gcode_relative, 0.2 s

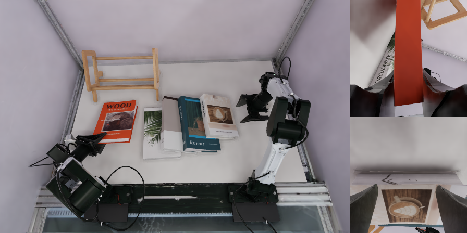R 362 -309 63, -3 22 -98, -100 -9 1, 81. L 233 337 102, 87 -37 -33, 37 3 93, 26. Camera -139 -19 965, 48 3 -88, 0 -100 -4

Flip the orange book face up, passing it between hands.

T1 G91 G1 X-0.2 Y1.9 Z-11.0 A0.1 B-0.1 C-0.2 S80.8
T2 G91 G1 X-2.2 Y-0.8 Z-10.8 A2.7 B1.7 C-0.3 S57.7
